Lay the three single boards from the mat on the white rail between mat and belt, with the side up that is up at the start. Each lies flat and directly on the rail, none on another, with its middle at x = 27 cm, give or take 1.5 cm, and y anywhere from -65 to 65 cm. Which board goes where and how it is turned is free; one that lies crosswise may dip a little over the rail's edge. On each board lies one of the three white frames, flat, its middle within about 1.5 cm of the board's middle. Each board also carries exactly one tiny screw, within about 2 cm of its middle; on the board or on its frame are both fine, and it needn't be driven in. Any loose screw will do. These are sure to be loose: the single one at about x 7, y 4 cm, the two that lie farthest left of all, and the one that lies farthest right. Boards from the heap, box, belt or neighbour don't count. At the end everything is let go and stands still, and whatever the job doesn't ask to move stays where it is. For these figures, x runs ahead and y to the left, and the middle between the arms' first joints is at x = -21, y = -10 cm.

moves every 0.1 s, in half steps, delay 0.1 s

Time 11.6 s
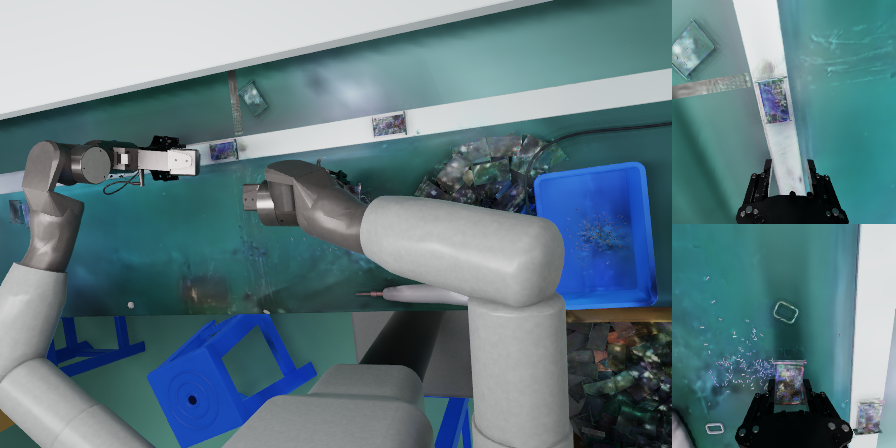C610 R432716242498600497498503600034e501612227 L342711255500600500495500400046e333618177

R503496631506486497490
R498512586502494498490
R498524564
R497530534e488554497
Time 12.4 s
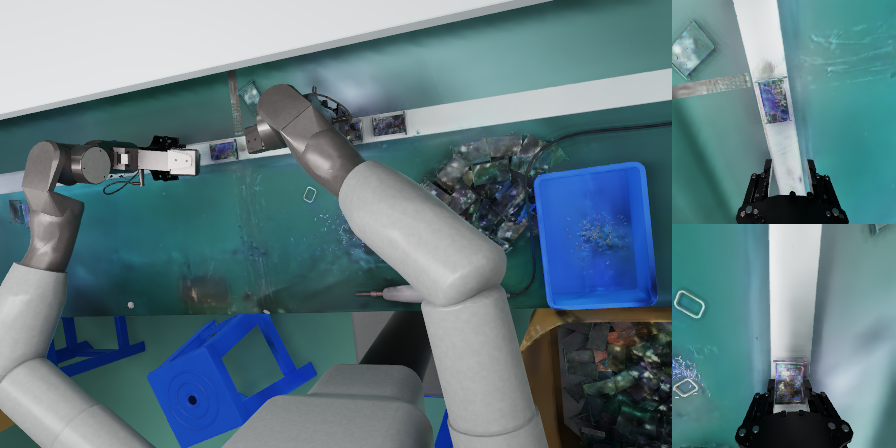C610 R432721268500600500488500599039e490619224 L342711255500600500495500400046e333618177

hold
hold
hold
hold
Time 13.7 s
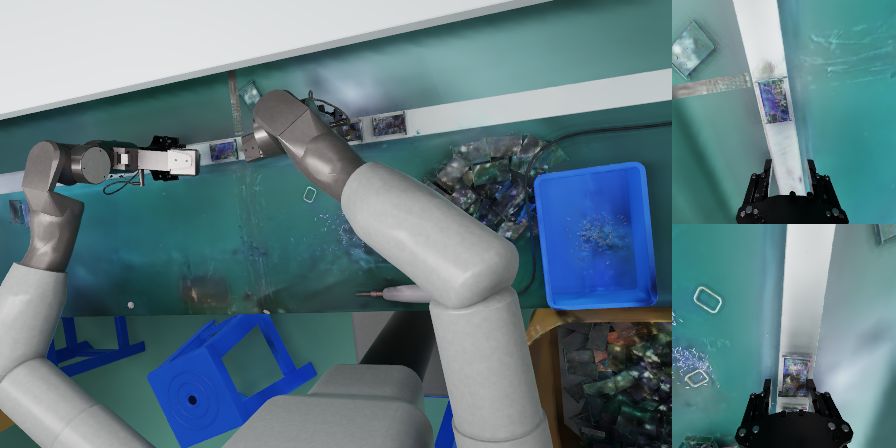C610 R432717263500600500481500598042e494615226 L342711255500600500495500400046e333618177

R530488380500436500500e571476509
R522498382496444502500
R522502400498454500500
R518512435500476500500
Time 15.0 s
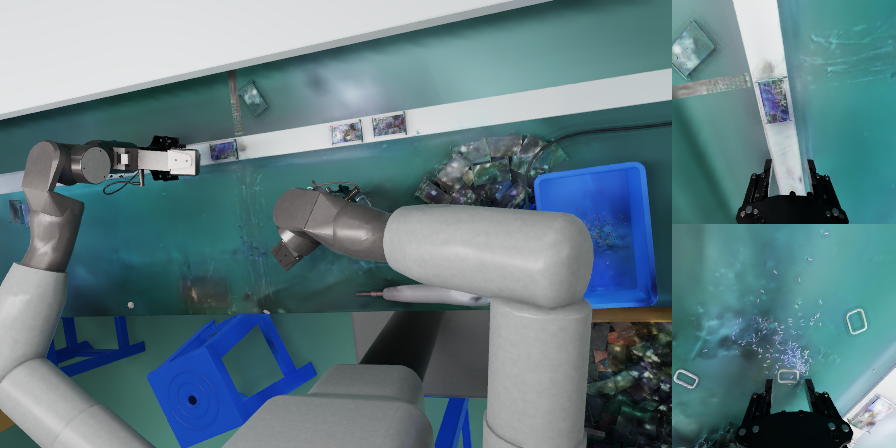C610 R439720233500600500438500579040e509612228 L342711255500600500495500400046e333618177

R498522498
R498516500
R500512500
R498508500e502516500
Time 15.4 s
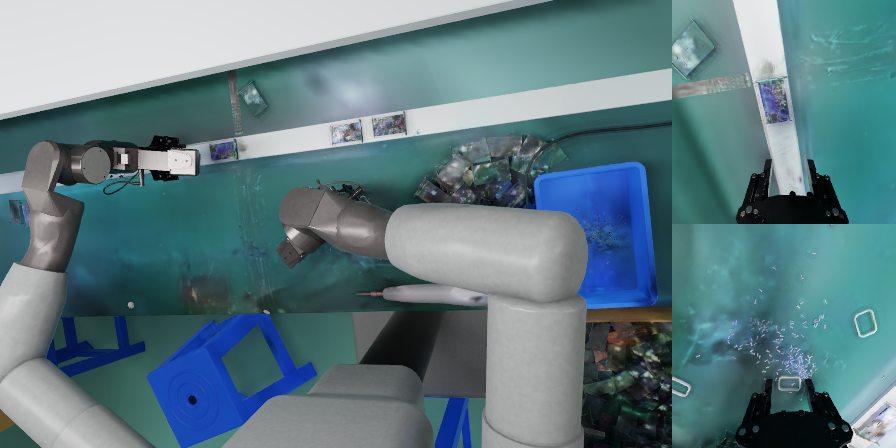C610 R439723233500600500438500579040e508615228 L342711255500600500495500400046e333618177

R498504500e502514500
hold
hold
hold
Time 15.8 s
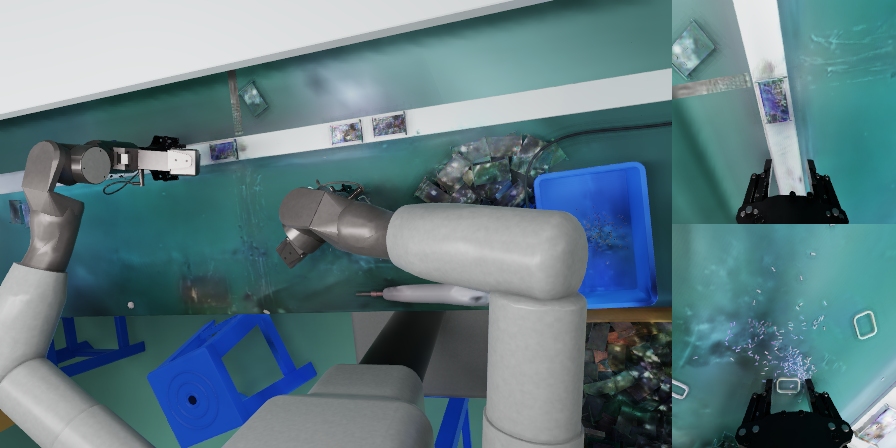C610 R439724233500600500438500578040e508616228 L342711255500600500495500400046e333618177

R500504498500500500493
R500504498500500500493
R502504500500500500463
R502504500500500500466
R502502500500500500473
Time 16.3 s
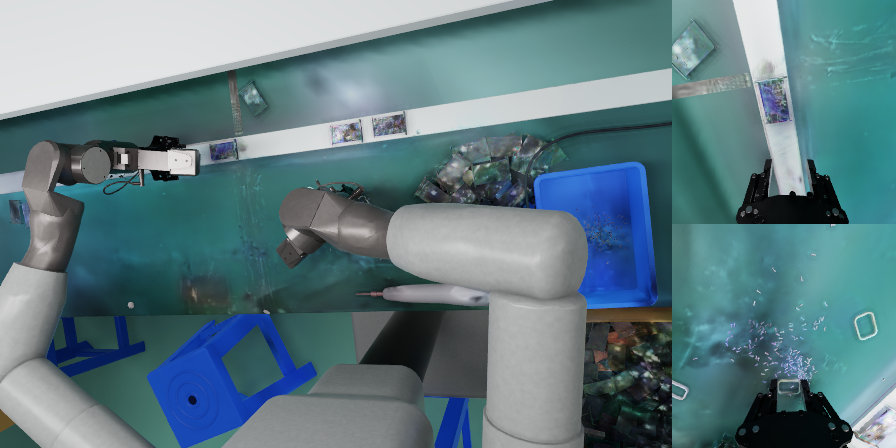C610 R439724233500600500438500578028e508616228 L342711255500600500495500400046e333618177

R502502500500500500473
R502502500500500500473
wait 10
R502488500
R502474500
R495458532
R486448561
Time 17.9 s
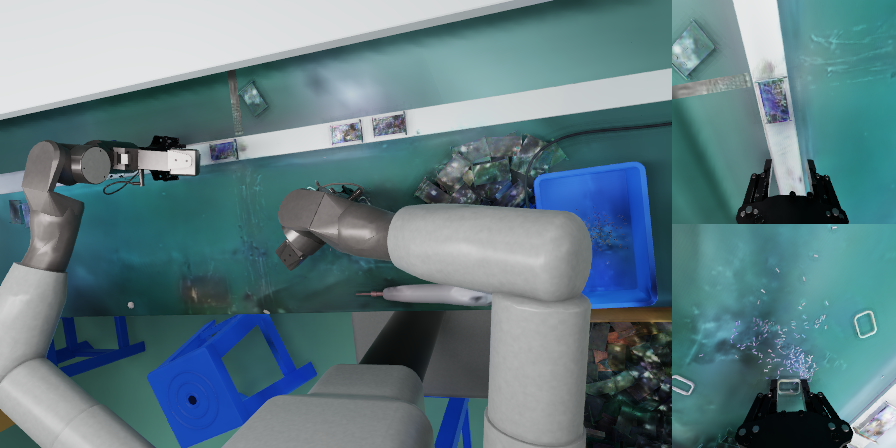C610 R439721233500600499438501578028e509615228 L342711255500600500495500400046e333618177

R476460598
R471478616e462512498
R475492614e456528496
R475502594
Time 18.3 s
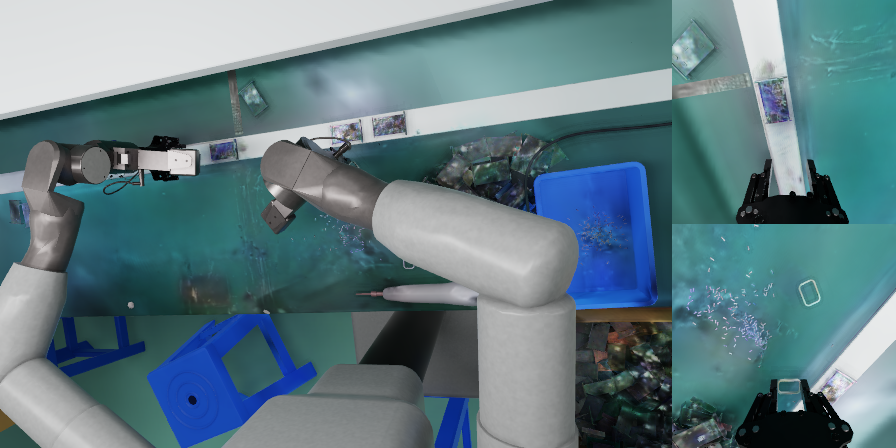C610 R436715252500600500437500578028e504613227 L342711255500600500495500400046e333618177

R477510572
R482516561
R489522535
R492524517
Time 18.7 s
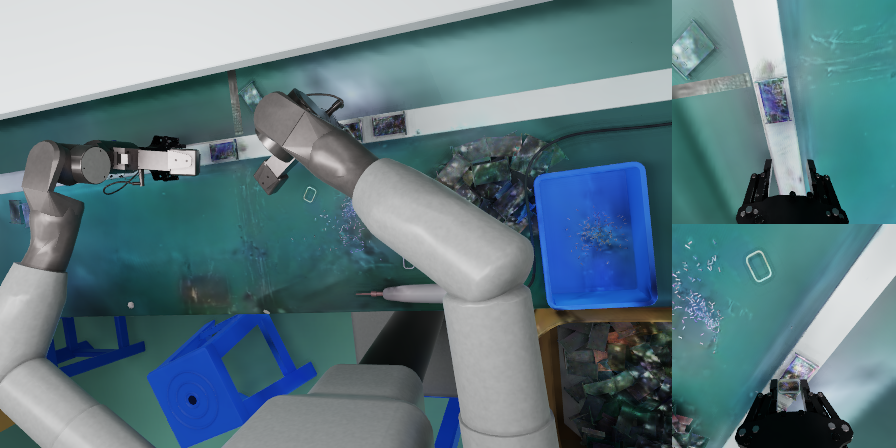C610 R432717267500600500438500578028e495619226 L342711255500600500495500400046e333618177

R495514506500500498514
R498504500500500498512
R496498498500500500509
hold
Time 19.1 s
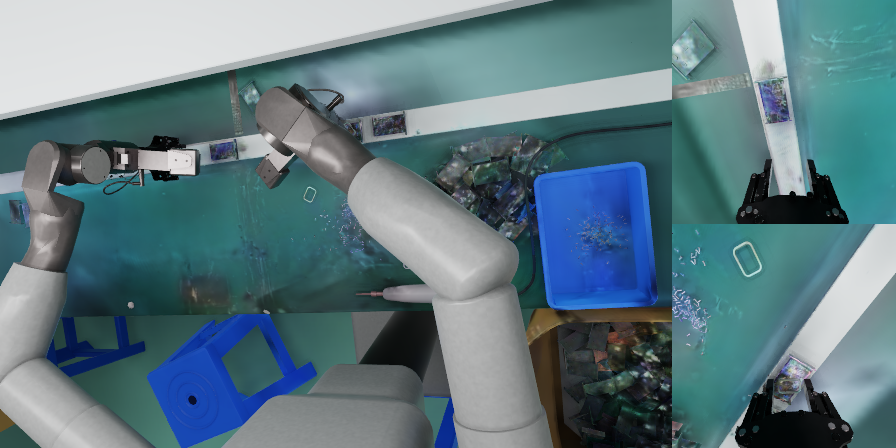C610 R432720268500600500438500579038e493621225 L342711255500600500495500400046e333618177

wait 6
R498484500
R498472500
R519474468500508500500
R541484432500516500500
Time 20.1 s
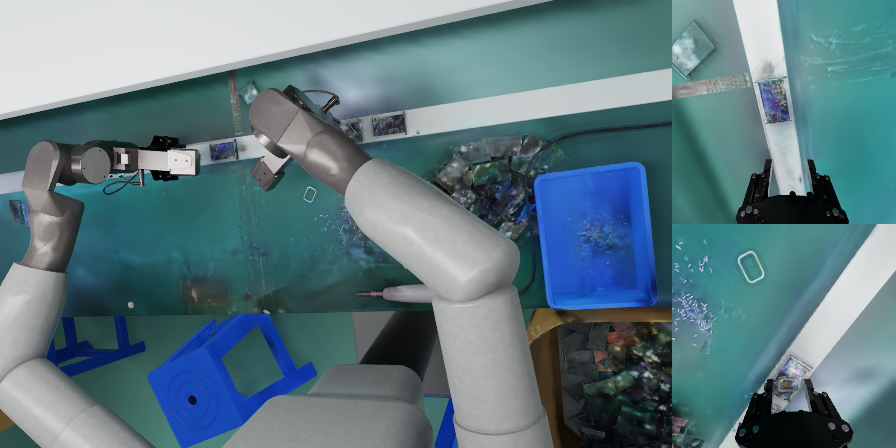C610 R432717266500600500439500579038e495619225 L342711255500600500495500400046e333618177

R558490397500524500500
R564494380500534500500
R565496372498536502500e607526498
R563498372498538502500e602552488
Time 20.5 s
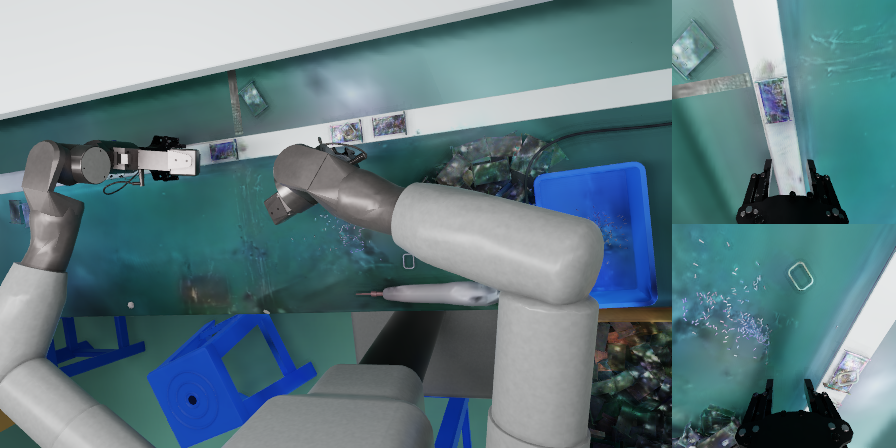C610 R443715246501600501458499591038e513616227 L342711255500600500495500400046e333618177

R561502367496538502500
R561504365496534502500
R556504381498526502500
R567500392502526498500e533464495
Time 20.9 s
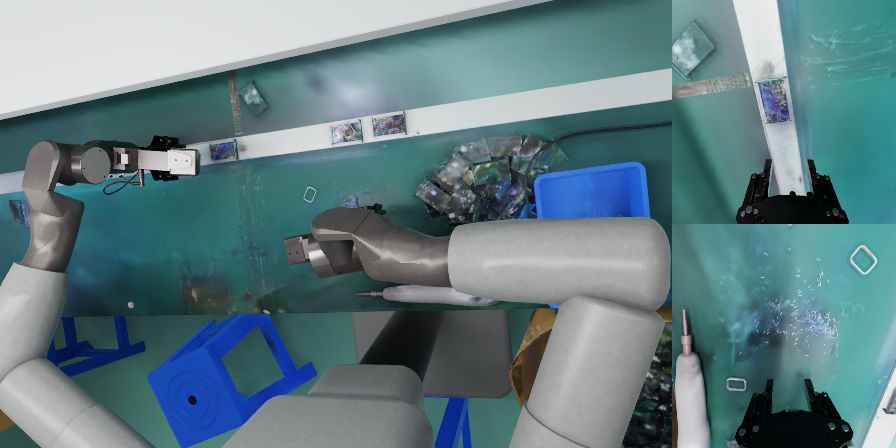C610 R452715221499600499481501598038e528622225 L342711255500600500495500400046e333618177

R566502404502518496500e529474495
R558504419500510496500e520480496
R534502457
R511500493
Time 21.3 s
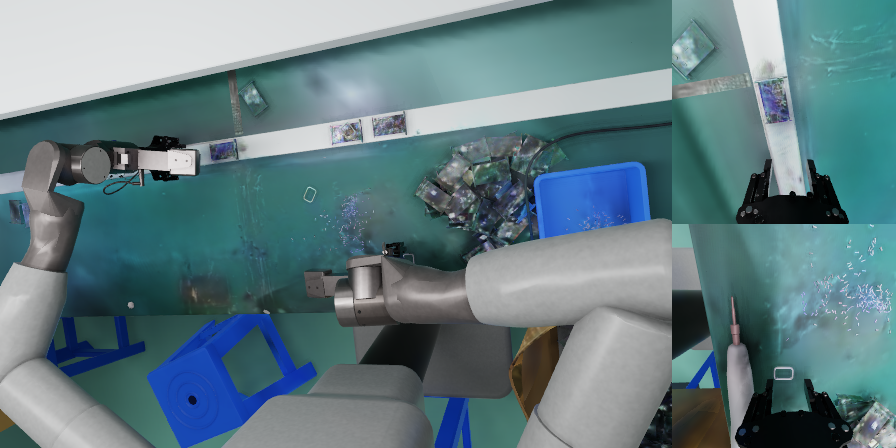C610 R462716206500600499490500599038e531617225 L342711255500600500495500400046e333618177

R500500504
hold
hold
R500518502
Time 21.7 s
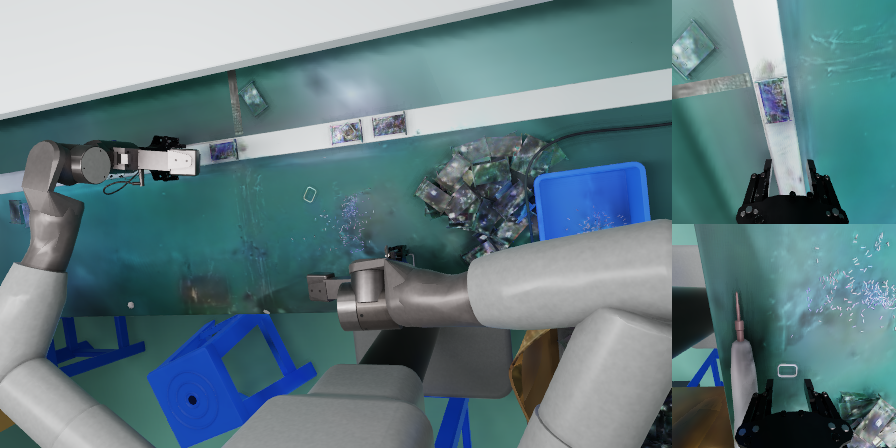C610 R462716205500600500490500599038e532617225 L342711255500600500495500400046e333618177

R502534502
R504536496e475492508
R500532496e467480509
R504522504
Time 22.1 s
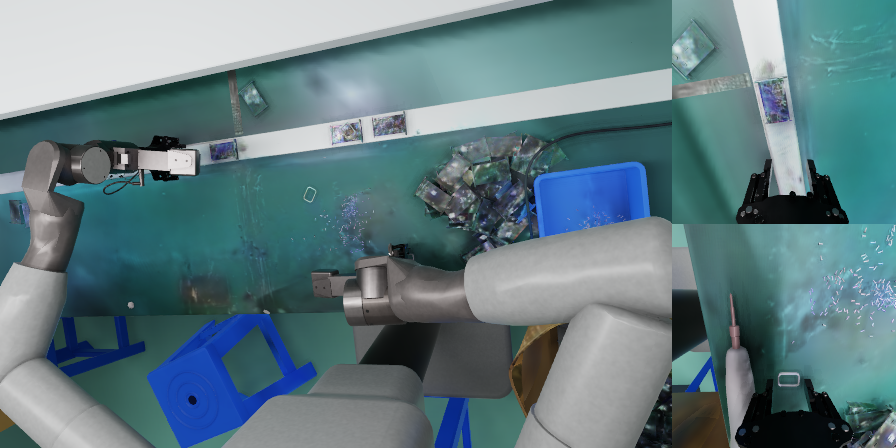C610 R462721205499600499491501600038e530617225 L342711255500600500495500400046e333618177

R504516502
R500508500e482486504
R498504498e482484504
hold
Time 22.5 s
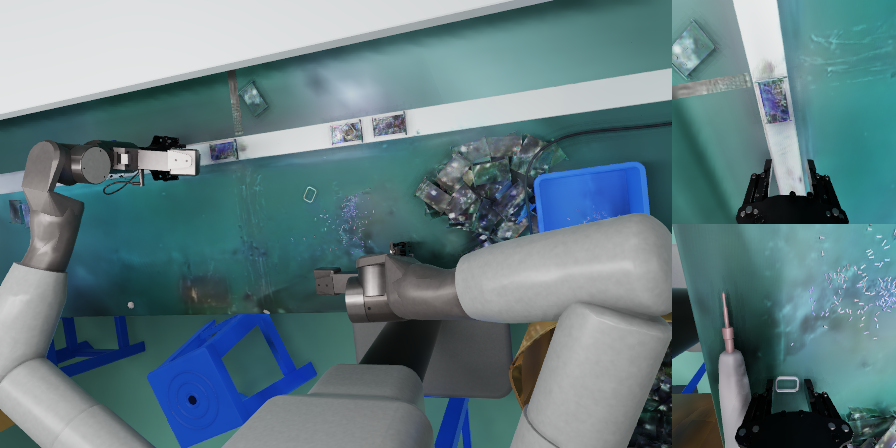C610 R462724206500600500490500600038e527615226 L342711255500600500495500400046e333618177

R502504500
R502504500
hold
hold
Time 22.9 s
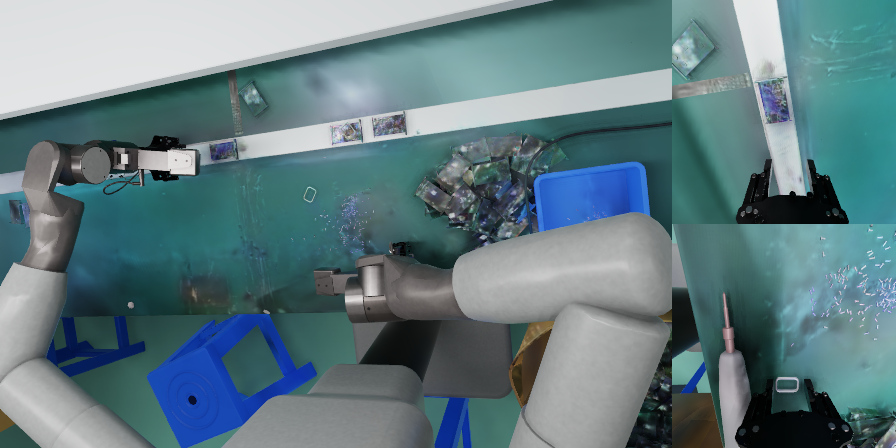C610 R462724206500600500490500600038e526614226 L342711255500600500495500400046e333618177

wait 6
R502502498500502500495
R502502498500502500495
R502502498500500498463e482480502
R500502498500500498466e480476504
R502500500500500498473
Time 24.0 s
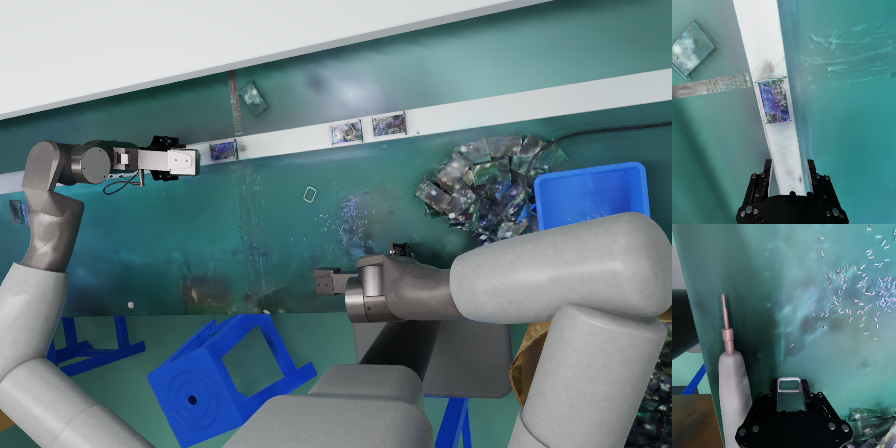C610 R462724205500600500491500600028e525612226 L342711255500600500495500400046e333618177

R502500500500500500473
R502500500500500500473
hold
hold
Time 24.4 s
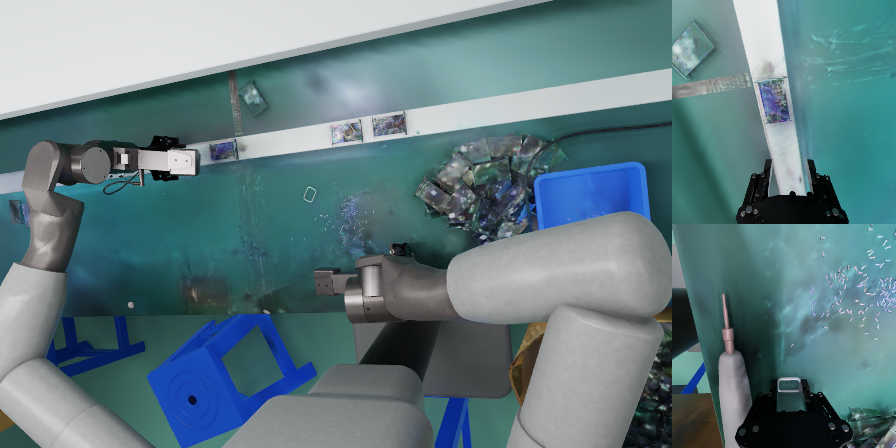C610 R462724205500600500491500600028e524611227 L342711255500600500495500400046e333618177

R500488500
R500474500
R493458533
R488450565e503438492
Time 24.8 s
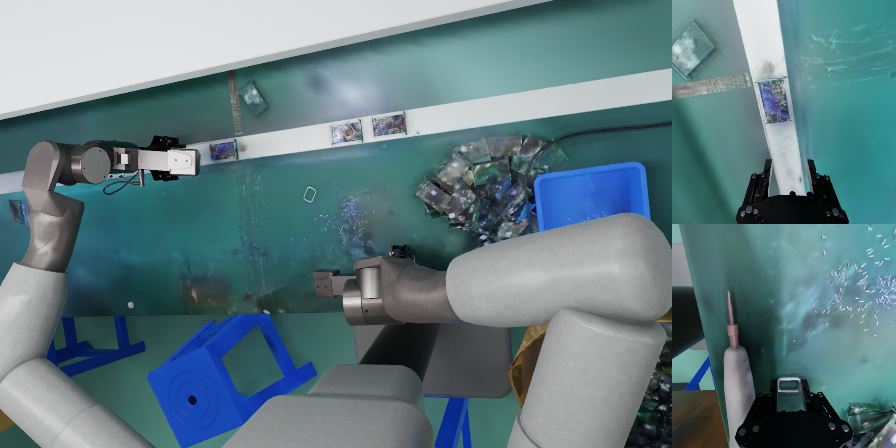C610 R463721205501600499490501600028e524608226 L342711255500600500495500400046e333618177

R479462610e493442493
R477478636
R478490643
R478496641
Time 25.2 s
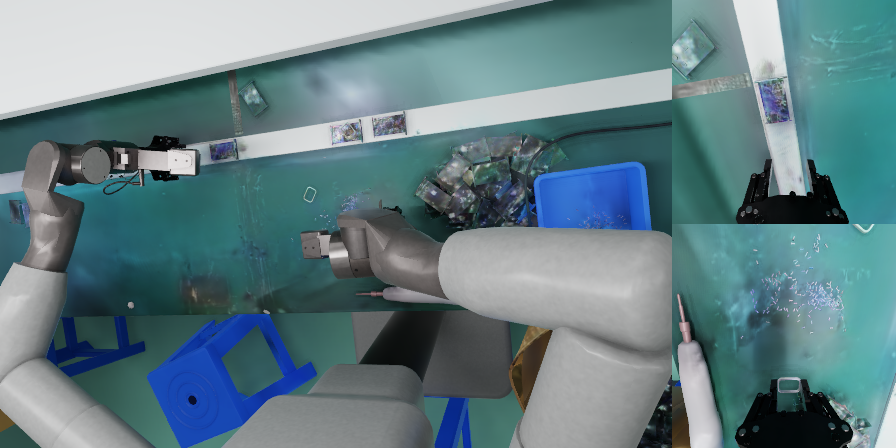C610 R459715226500600499490501600028e522600225 L342711255500600500495500400046e333618177

R478496639
R479496635e467526509
R480498621e473540509
R480504601
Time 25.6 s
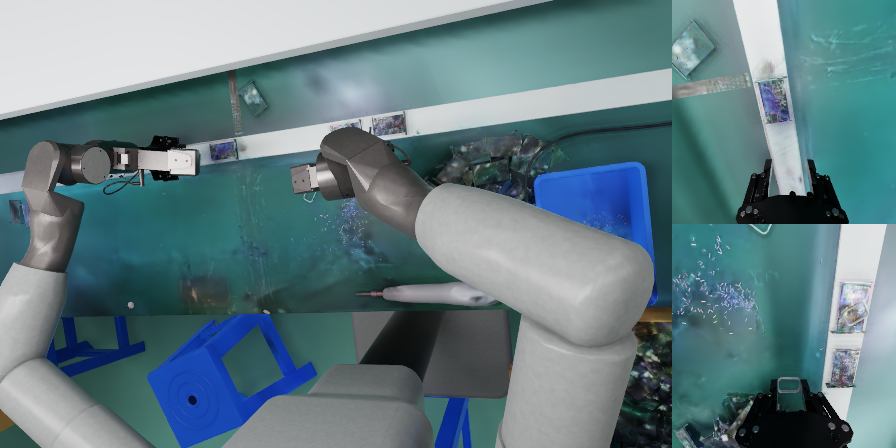C610 R456715253501600500490500600028e515601226 L342711255500600500495500400046e333618177

R480510580
R487514569e471546505
R492522541e487550505
R490526517
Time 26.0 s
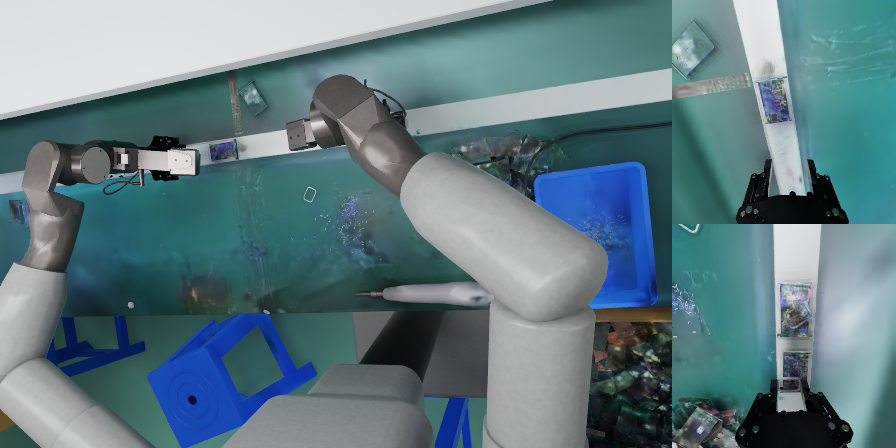C610 R454717269501600501491499600028e509608227 L342711255500600500495500400046e333618177

R492516503498500502514
R494504501500500502512
R496498502500498500509
R496498500
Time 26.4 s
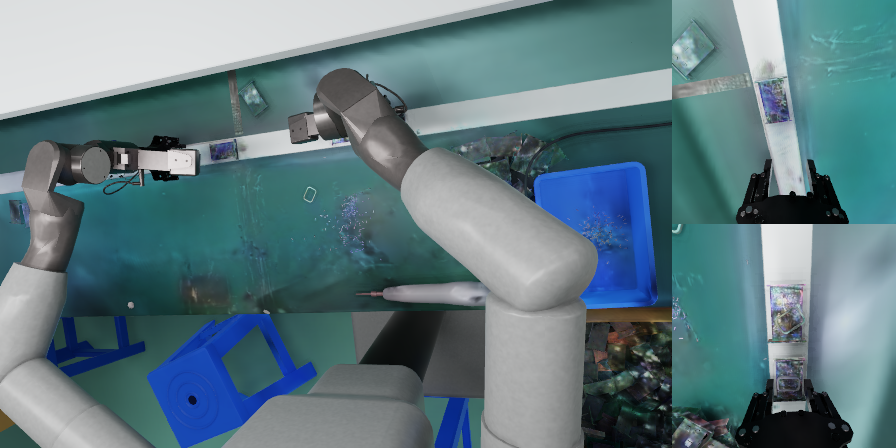C610 R453719270500600500491500600038e508612228 L342711255500600500495500400046e333618177

R496498500
R496498502
R496498502
hold
hold
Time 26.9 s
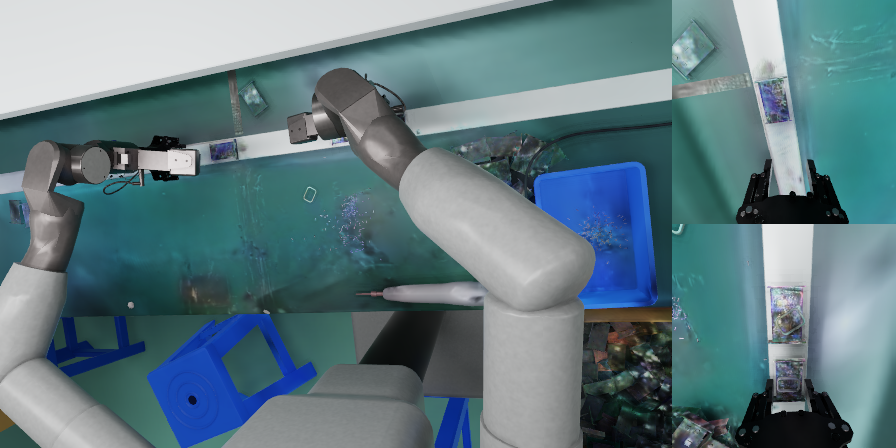C610 R453719271500600500491500600039e507612228 L342711255500600500495500400046e333618177

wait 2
R500486500
R500472500
R477476468500512500476
R454488433500522500476e514514501
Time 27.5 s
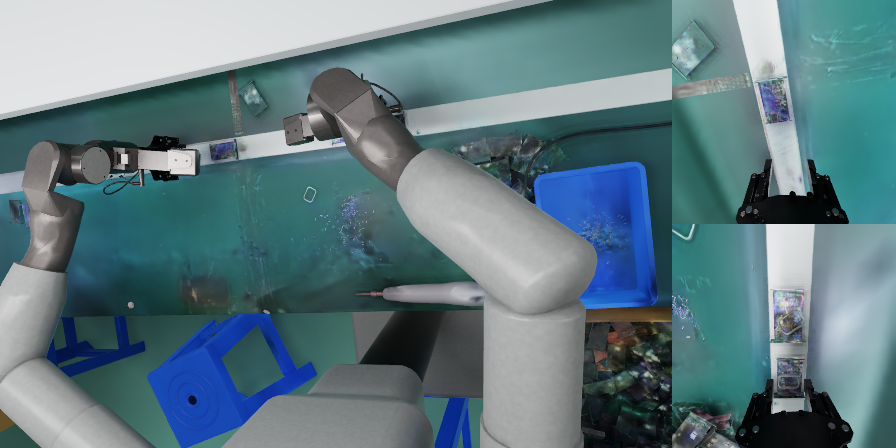C610 R452716269501600500492500600034e507611228 L342711255500600500495500400046e333618177

R430496399500530502485e510542501
R419502384498540504500
R416504373496544504500
R414504371494548503500e448512495
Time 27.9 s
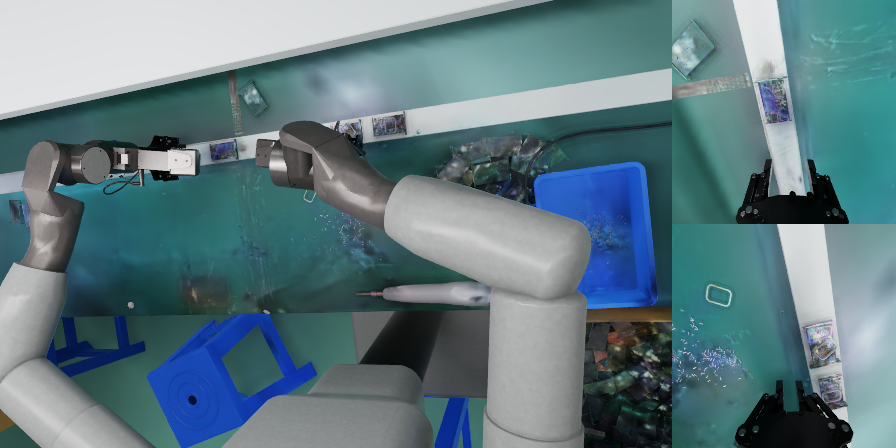C610 R438715252500600501517499599015e508618228 L342711255500600500495500400046e333618177

R414500369500556498500e418480492
R405500346499564494500e399478486
R409504338499562490500e424580476
R420508335497556486500e439686446
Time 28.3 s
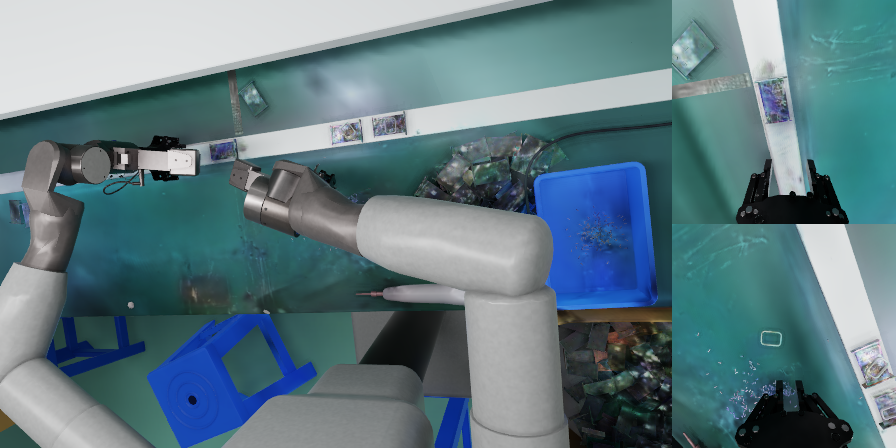C610 R423715237493600501538501592015e500621226 L342711255500600500495500400046e333618177

R441522345491544485500e443676444
R458530359487530487500e445632448
R476522399487518489500e460582462
R487512450492502497500
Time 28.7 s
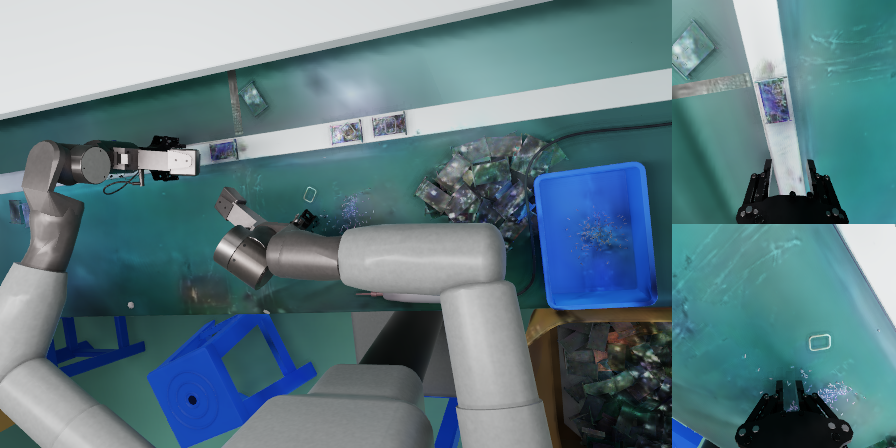C610 R414718218500600502557499582015e492639221 L342711255500600500495500400046e333618177

hold
hold
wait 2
R502512500
R500522500
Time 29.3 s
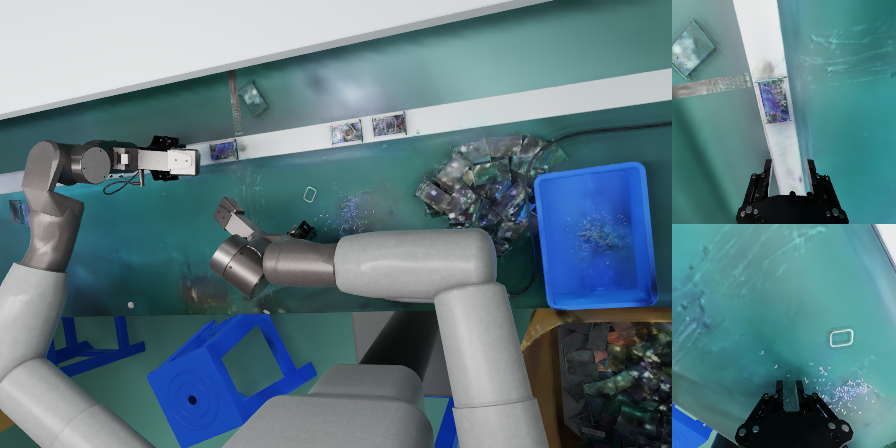C610 R412720215500600501557499582015e490642219 L342711255500600500495500400046e333618177

R500524498e495484506
R500522498e493474509
R503512508
R501510506
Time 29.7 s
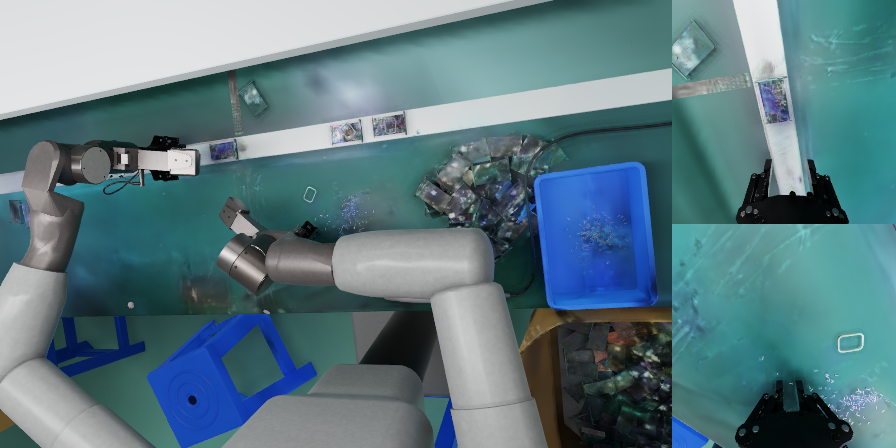C610 R413724214500600500557500582015e489640219 L342711255500600500495500400046e333618177

R500506502
Re498490504
Re500490504
hold
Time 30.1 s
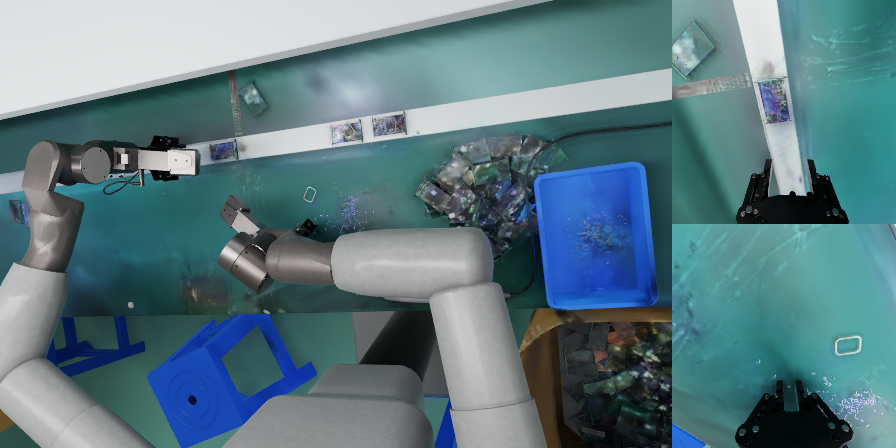C610 R412724215500600501557500582014e489640219 L342711255500600500495500400046e333618177

hold
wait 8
R502504498498500500495
R502506498498500500495
R502506498500500500488
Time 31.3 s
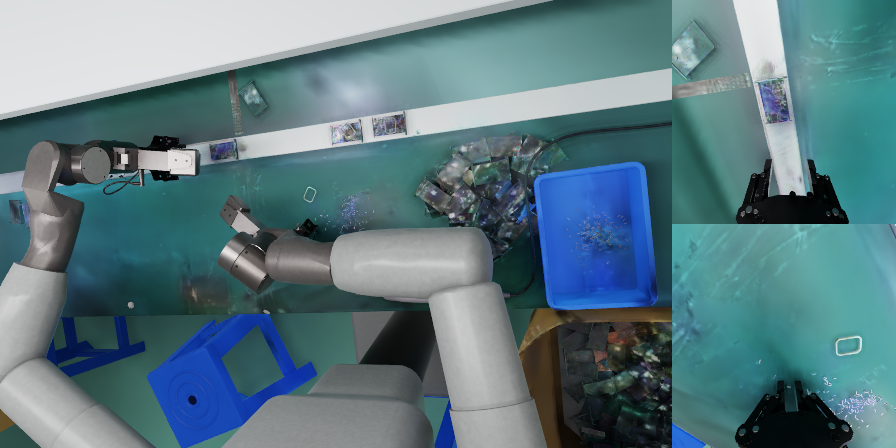C610 R412725215500600500557500582010e489639220 L342711255500600500495500400046e333618177

R502504498500500500491
hold
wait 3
R500488498
R500474500
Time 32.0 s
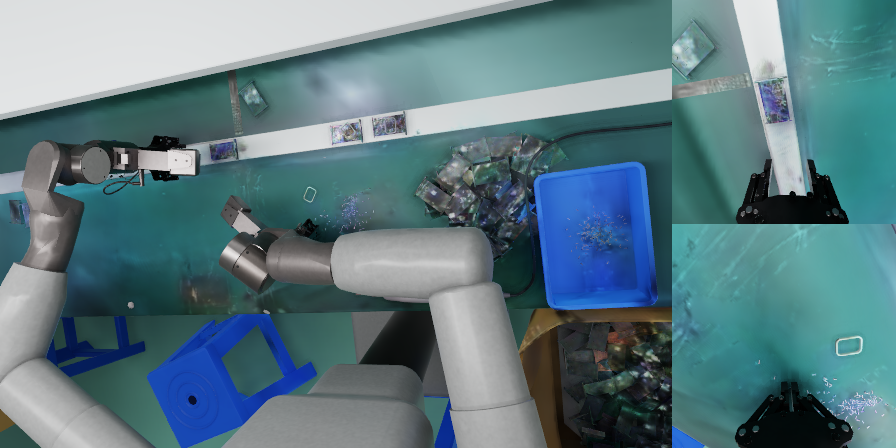C610 R413725215500600500557500582003e489639220 L342711255500600500495500400046e333618177

R515452530502492500498
R533438557502484500498
R557454592502474500498e557440532
R571474612502466502498e566440529
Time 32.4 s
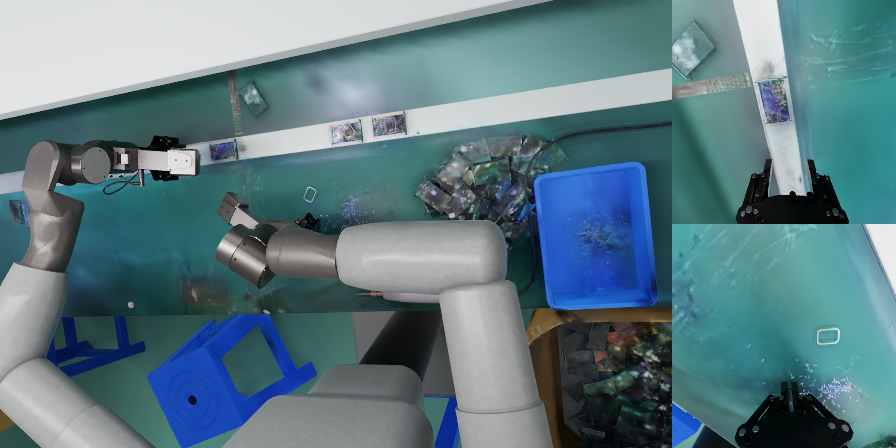C610 R417717220500600499549501587003e494633223 L342711255500600500495500400046e333618177

R588488627504464498498
R588492623504462498498
R597490634504454498498e527388509
R616490650502448496498e524384504
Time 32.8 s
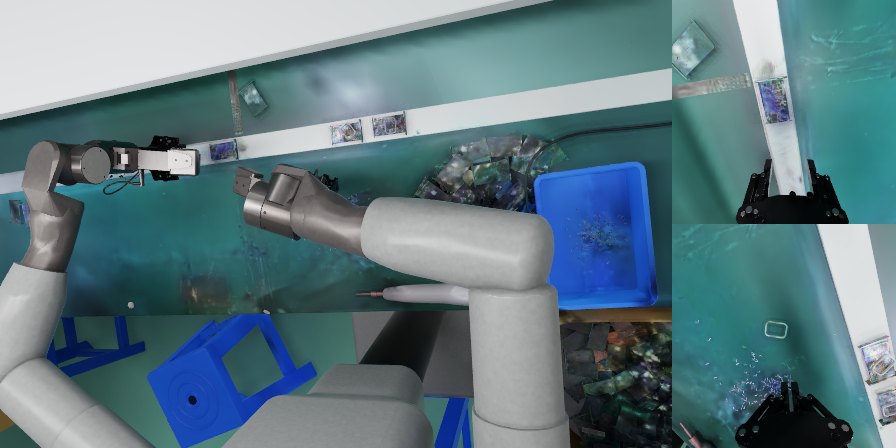C610 R428716238497600499529502596003e503621227 L342711255500600500495500400046e333618177

R627490659503446494498e520400500
R637488658503448490498e520426500
R629492639501460488498e520462500
R608500611503476488498e518494502
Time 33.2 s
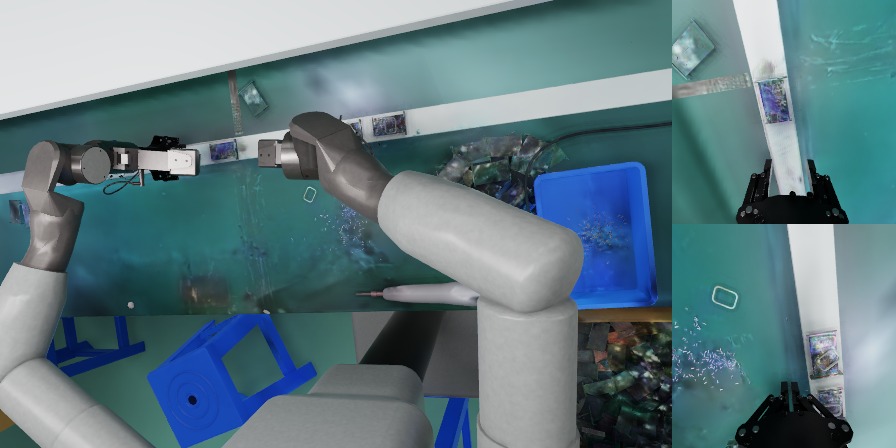C610 R442717259496600499503501600003e506610227 L342711255500600500495500400046e333618177

R552512563505496494498
R512520521
R501514508500500500514
R498502504500500500512e506512501
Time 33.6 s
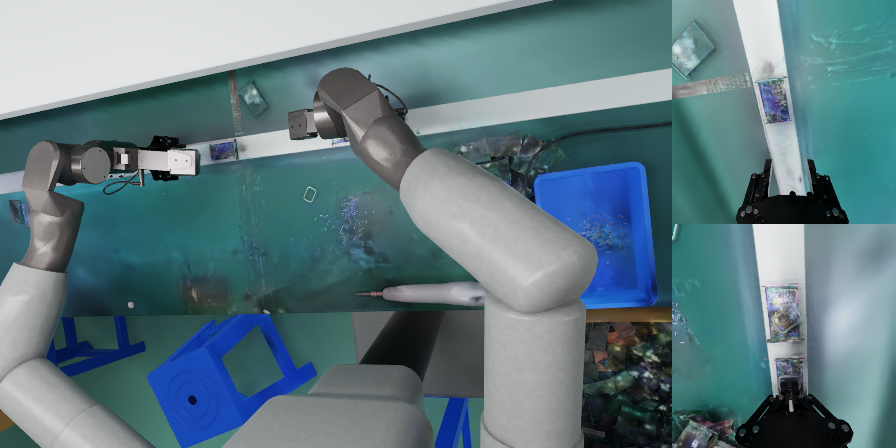C610 R454719270500600500497500600004e508611228 L342711255500600500495500400046e333618177

R496498502502500500509e506508501
R496498502
R498496502
R498496502
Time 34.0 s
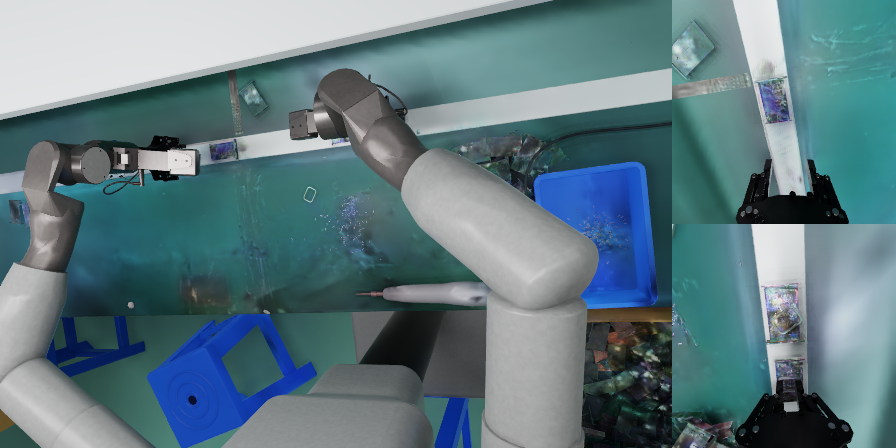C610 R453720270501600500497500600014e508613228 L342711255500600500495500400046e333618177

R498496502
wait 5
R500486502 L523500492500504500493
R500472502 L548502487500506500493
R516444504500496502540 L585506478500514500500
